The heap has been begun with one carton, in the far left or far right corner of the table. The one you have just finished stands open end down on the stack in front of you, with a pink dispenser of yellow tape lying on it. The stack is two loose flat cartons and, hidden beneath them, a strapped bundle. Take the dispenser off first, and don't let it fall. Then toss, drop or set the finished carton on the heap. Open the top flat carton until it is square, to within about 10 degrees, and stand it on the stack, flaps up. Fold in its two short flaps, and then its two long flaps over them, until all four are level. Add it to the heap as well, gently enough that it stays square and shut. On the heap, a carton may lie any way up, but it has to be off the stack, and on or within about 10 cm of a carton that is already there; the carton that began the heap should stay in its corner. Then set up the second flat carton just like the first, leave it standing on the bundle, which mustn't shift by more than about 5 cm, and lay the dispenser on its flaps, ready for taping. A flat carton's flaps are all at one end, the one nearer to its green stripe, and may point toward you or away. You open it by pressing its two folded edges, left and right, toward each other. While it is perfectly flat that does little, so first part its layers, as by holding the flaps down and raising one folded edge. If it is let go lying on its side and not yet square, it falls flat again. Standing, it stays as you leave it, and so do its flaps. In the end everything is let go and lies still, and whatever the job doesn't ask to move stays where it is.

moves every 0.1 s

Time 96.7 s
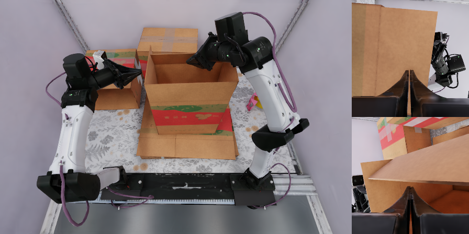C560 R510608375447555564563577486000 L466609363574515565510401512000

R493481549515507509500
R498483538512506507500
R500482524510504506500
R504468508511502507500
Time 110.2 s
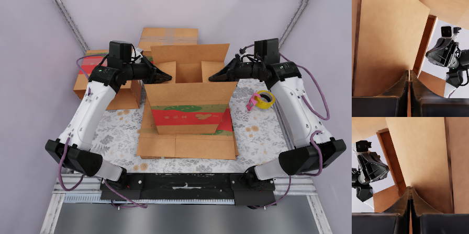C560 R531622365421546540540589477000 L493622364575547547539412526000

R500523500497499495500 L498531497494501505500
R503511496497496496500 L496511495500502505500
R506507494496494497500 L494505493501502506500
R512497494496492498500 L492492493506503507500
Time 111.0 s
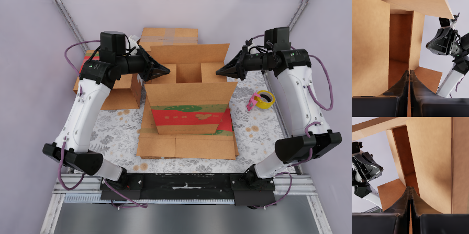C560 R538614368418544536540590483000 L492608363576540552543410506000

R508491501499495501500 L493491501504501504500
R501504494496496500500 L494510501498500504500
R500506494496497500500 L494516502496500504500
R499505496497497500500 L494514502496499503500
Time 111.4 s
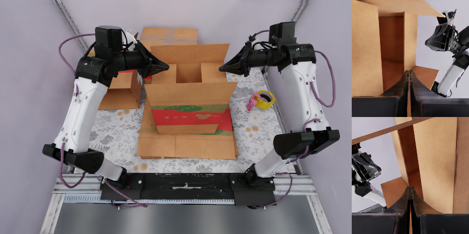C560 R539612368417543535540590484000 L491605363576538553544410503000

R500505497497497499500 L494513502497499503500
R500504498497498499500 L496511502497499502500
R500503500 L498510502497500502500
L499508501
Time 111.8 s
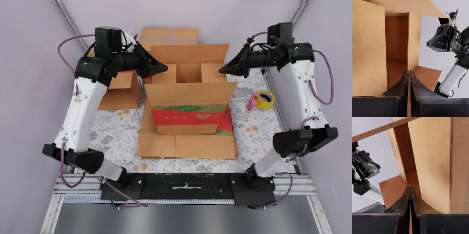C560 R539614368417545532541589482000 L490607363574541553546411505000

R500498499 L499505501
R500497500 L500502500
R500497500
R500498501
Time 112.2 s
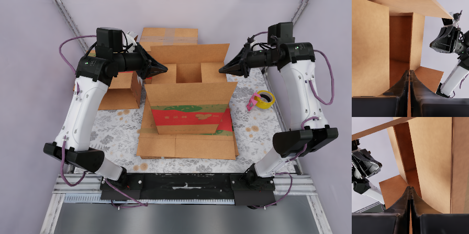C560 R539614367417545532541589482000 L490608363574542552546412506000

hold
hold
R507497503501500502500 L501492499504500501500
R514494505501499504500 L502486498508500502500
R525491512502500506500 L504473496513501502500
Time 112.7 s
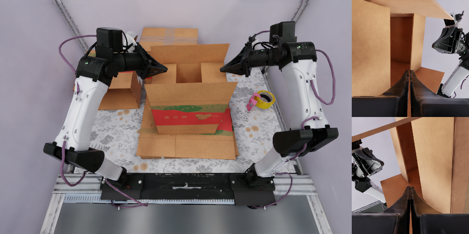C560 R540612368416543532540590483000 L489608364574543553547412506000

R534491518502502507500 L507460493518502502500
R530494516501502506500 L508455492518502501500
R529493517501501507500 L511456489519503502500
R528490518501501507500 L511461490518502503500
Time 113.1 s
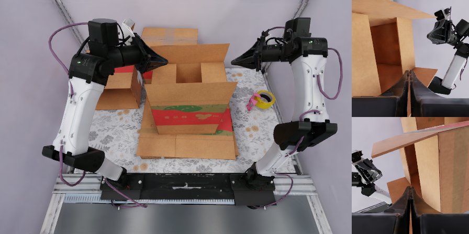C560 R552609375415537537533593485000 L491597362574534558548413490000

R531488522502501508500 L512463490519501504500
R527490530503503509500 L518468482520500506500
R519492534503502509500 L523474474521500508500
R510492535503502509500 L524478471520499508500
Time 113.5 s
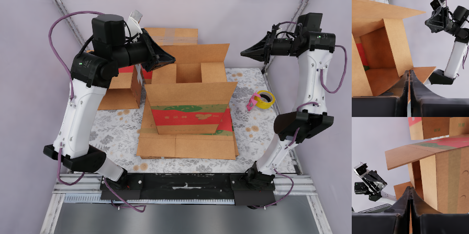C560 R561607384414529542526596487000 L499592357574531560553419475000

R504491538505502508500 L522478467522496508500
R500492538505502508500 L519478466523494508500
R498492538505502508500 L519481468523492508500
R497493538505502507500 L519482472523492508500
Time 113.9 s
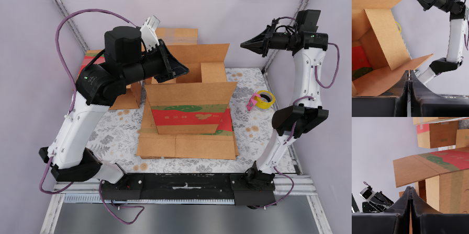C560 R562606395413522545520598490000 L508590344573527563560430461000

R495495538504501507500 L520484477522490507500
R492494537504501507500 L521484477522490507500
R484494529504500506500 L523489481521491506500
R478495521503499504500 L523494485520492505500
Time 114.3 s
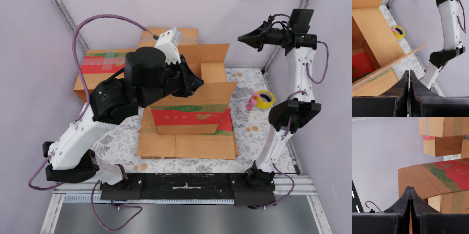C560 R561606404413516546514599492000 L517590334570524567566444450000

R473495515504499503500 L525501490519493505500
R479497511503500502500 L515495496515494502500
R478501507501501501500 L515497498513496501500
R476504504499501500500 L517503501511498501500
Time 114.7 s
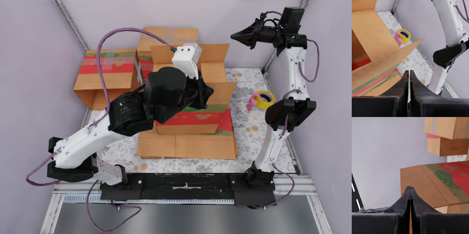C560 R554605406410513542512599496000 L525595330568520571571457444000

R470504499499500499500 L524517498510500504500
R472498496 L522515495508501503500
R475498487501501498500 L522514502507503505500
R479497479501501496500 L522515511507504507500
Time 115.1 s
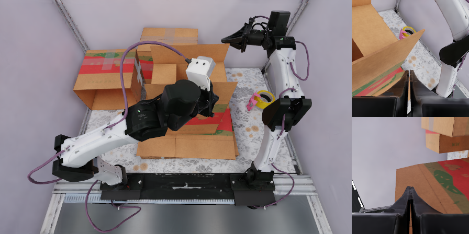C560 R545610405409515538513599491000 L531603330567521571574468441000

R484493477502502496500 L519513513506504507500
R489490468505501493500 L514514523501504508500
R494497461505501490500 L507511532497503508500
R498501467504501490500 L503502528496503505500
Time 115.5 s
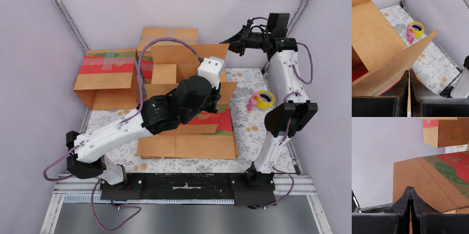C560 R542609398409518537516598493000 L535610337565527571576476439000

R499505463507500487500 L501497528494503504500
R498508460511499484500 L501497525492503504500
R498512463509499484500 L501496523493502503500
R497515459511498483500 L501505527492501504500
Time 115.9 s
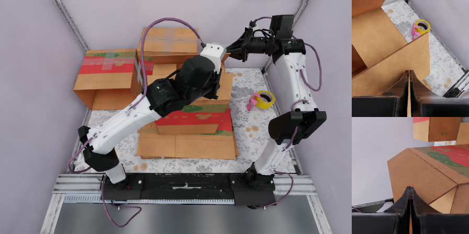C560 R542609388410525537527596501000 L535611348563535569577477441000

R498520458513498482500 L501514527491501505500
R499522467510499485500 L501510520493501503500
R499526473510500486500 L502515517493501502500
R499530480511501487500 L503520512494502502500
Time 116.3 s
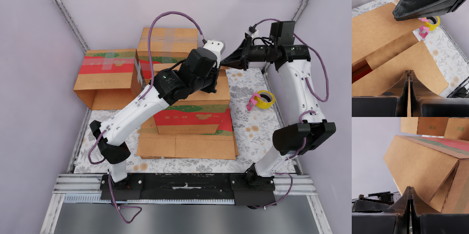C560 R541613377413532537539592511000 L535617357559544568580478444000

R499539486508502490500 L505519508496502499500
R499537492507502493500 L505523507
R500523498505502495500 L503520502498501499500
R500513500503502496500 L499521500497500503500
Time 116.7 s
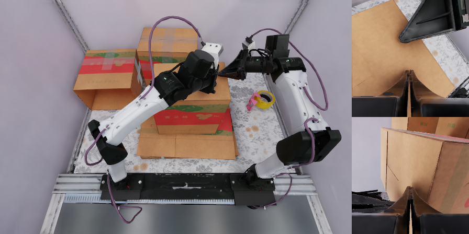C560 R541622372414535538543589515000 L535621359561543566579476444000

R502509499498503496500 L498515500498501505500
R502504498497503497500 L495510499499502506500
R504495498497504498500 L491501499502503506500
R505487497496505498500 L487492498504503506500
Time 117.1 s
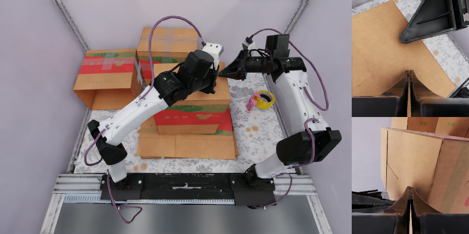C560 R541621371415536537544589515000 L535621359561543566578478442000

R507473500500506499500 L484478498506503503500
R509464504503506500500 L480463497508502500500
R508476506501506500500 L482464498507501499500
R507492507497505500500 L486465497506500497500
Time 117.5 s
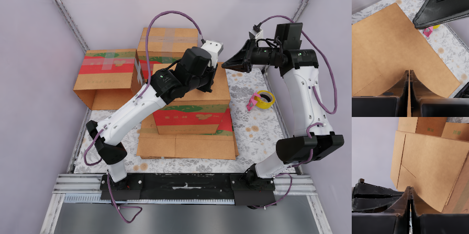C560 R542609371415532541544588521000 L532618359561544566578484439000

R505506505494504499500 L491470495505501496500
R503509505494504499500 L493475495504500496500
R503506505496504499500 L494476495503500495500
R503503504497504499500 L494475496503500495500
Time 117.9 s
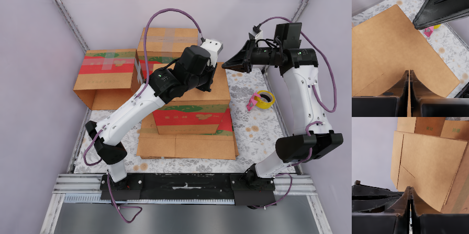C560 R542611371415534541544588517000 L532618359561544566578485439000

R503502504498503499500 L494476496503500495500
R503502503498503499500 L495480496503500495500
R502501503 L496489497502500497500
R501501502 L499496499
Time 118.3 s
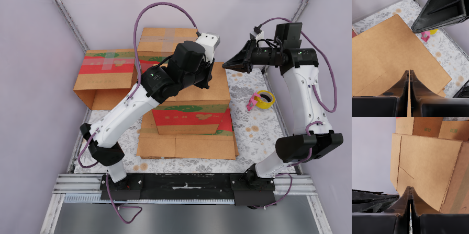C560 R543611372417535542545588514000 L530611358563539568577483438000

L503504502
L505509503
L505509504
L505509503
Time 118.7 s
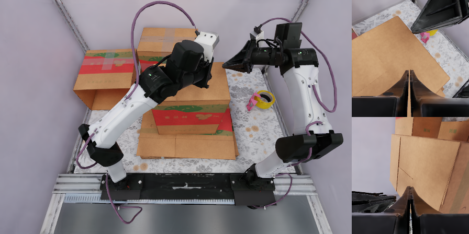C560 R543611372417536543545588514000 L529609357563537568577483438000

L505509503
L504510503
L504509502
L503508502
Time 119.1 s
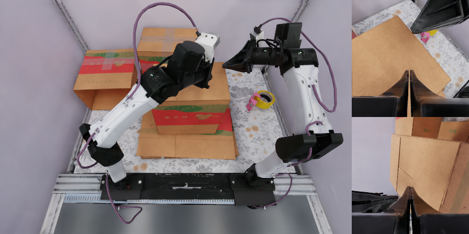C560 R543611372417536543545588514000 L530611358563538568577483438000

L502505501
hold
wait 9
R509499501507501495500 L492498499500502499500
R518499502514502490500 L484496498500503499500
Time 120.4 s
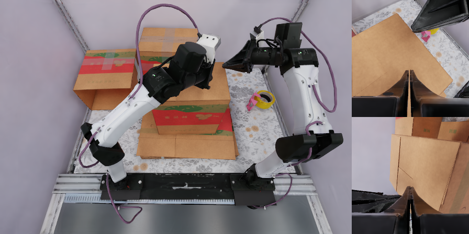C560 R543611373417536543546588515000 L530613358562540567577483438000

R525498503519504486500 L469497498500504499500
R530497502521505484500 L456491496502505499500
R524495498519504486500 L459484493503505497500
R522493496519504486500 L459480491504505496500
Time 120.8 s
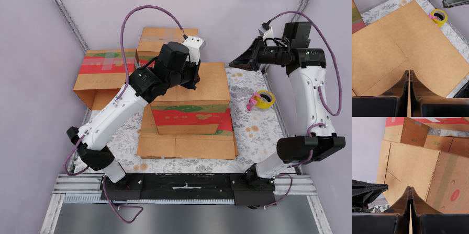C560 R550612375423538552556579525000 L518614360562542566577483439000

R520494495518504486500 L462485491504506497500
R521496497518504486500 L458495493502506499500
R517500499514504489500 L469497494501505500500
R515507500514504489500 L469494493502505499500
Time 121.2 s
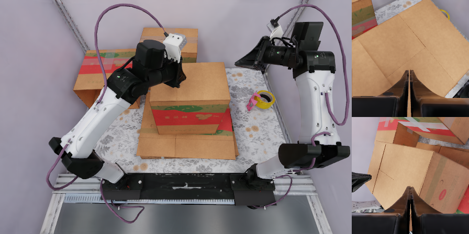C560 R555610373428538559564569533000 L506612360563540566576482438000

R513511502515504488500 L468495492502506499500
R513512503518505486500 L458499493501506500500
R511505503516504488500 L466496494501504500500
R508507504518504488500 L468496490501505500500
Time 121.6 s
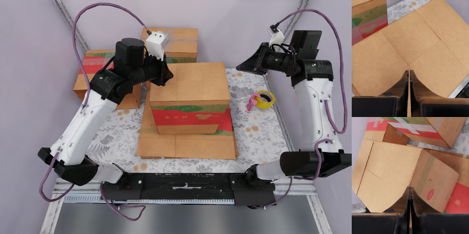C560 R557614373434539564571560537000 L494611362564538567576482438000

R506511504519504488500 L469501488500506500500
R505520504520505487500 L461506489499506501500
R502512504517503489500 L467505491500505501500
R501508505519503488500 L470502491501505501500
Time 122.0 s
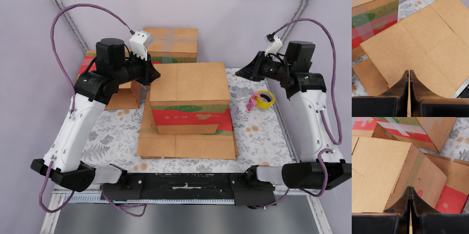C560 R558621372439538570577550540000 L482611362563538568577482438000

R502508507520504488500 L470503491502505500500
R502517504520505486500 L462505494502504500500
R502511504518504489500 L468505494502503500500
R503508505520505488500 L473508496504501500500
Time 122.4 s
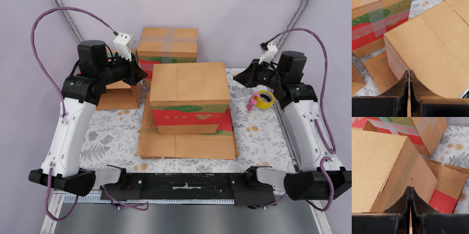C560 R558627372444535575581538544000 L470612364561536570578483440000

R503509507521505488500 L475514498506498499500
R502516505522506486500 L469518504508493499500
R503509505518505489500 L476508505509494499500
R503509500517505490500 L492510504510495499500
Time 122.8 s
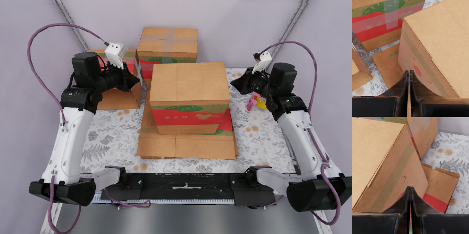C560 R557633372448532579585526546000 L461620364556536575583483446000

R503511494517505491500 L504519504511494499500
R500520487516504491500 L507532503509491498500
R500515489514504493500 L505522503507491498500
R503503498512504495500 L504511507509491497500
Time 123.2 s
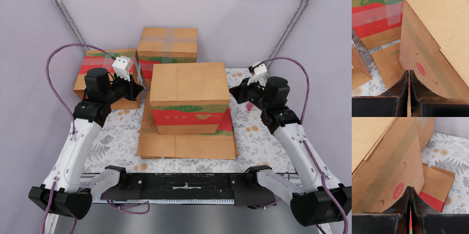C560 R556640367451528583587515546000 L463631364552532579585487450000

R504495504510504497500 L503505509510491497500
R504495504507503497500 L505510506508492497500
R503498502505502498500 L505510504506492497500
R502500501504501498500 L503506504506493498500
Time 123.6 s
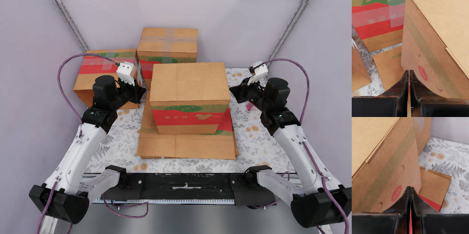C560 R557639368453525584588513546000 L465636365548528583588488454000

R502500501504501498500 L502503503506494498500
R501501500503501498500 L502502502505495498500
L502502502505495498500
L502503501504496498500
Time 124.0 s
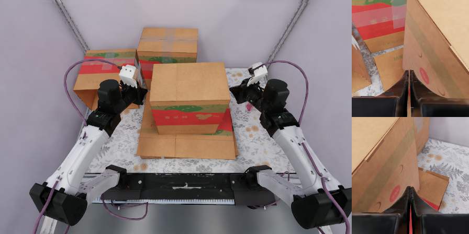C560 R557639368454524585589510545000 L465639366544525586590489457000

L502504500504496498500
L502502500503496498500
L502499499503497497500
L501496499503498497500
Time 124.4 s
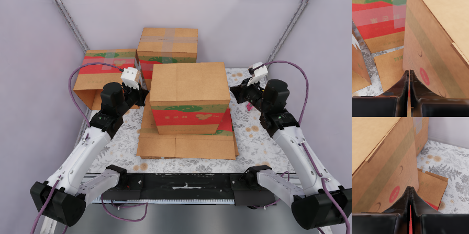C560 R557639368454523586589509545000 L466641366543524587590490459000

L500496499502498498500
L500497499
L500498499
L501498498
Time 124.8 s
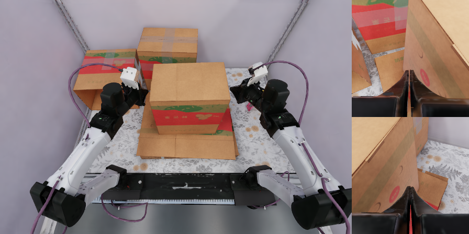C560 R557639368454523586589509545000 L466640366542523588591490460000

L501499498
hold
hold
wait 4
R495498502501500501500 L505499503502501499500
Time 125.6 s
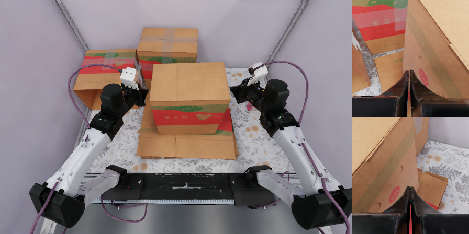C560 R557639368454523586589509545000 L466639366542521588591489460000

R490495504503500502500 L510496505504501499500
R483494505504500502500 L517495506505502498500
R480494506505500502500 L520495507505502498500
R479496506505499503500 L521499507504502499500
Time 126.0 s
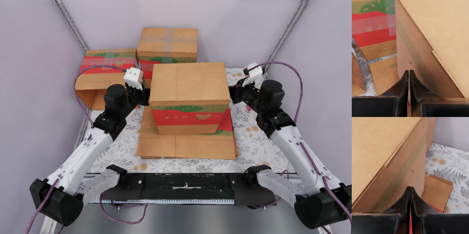C560 R551639368451521585587508549000 L471638366545517588589489456000

R479498506504499503500 L521501506503502499500
R485498504503499503500 L516501504501502499500
R485498501501497503500 L514503500500504499500
R485495497499494503500 L514499498498506499500
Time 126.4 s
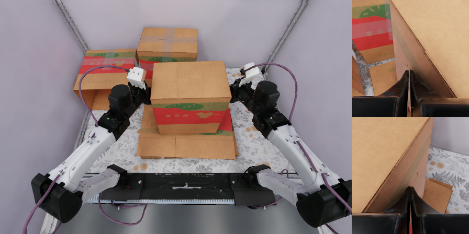C560 R550638370454518587589506546000 L473638368542514589591490459000

R484491496498493503500 L514495496498507499500
R484478495499493503500 L514483496498507499500
R484466495499493504500 L514471496498507499500
R481452494501491504500 L513455498501506498500
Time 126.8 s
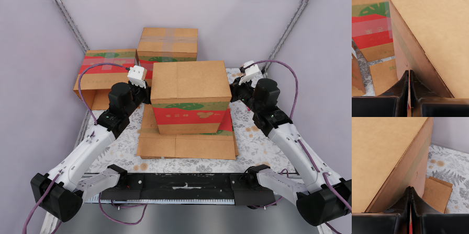C560 R550637370454521586589507545000 L473636368542518589591491459000

R479440493505489506500 L511441500505504496500
R488441491507486507500 L523440501507503494500
R498448489506483506500 L534446503508502494500
R511464490505483505500 L549462503506503494500
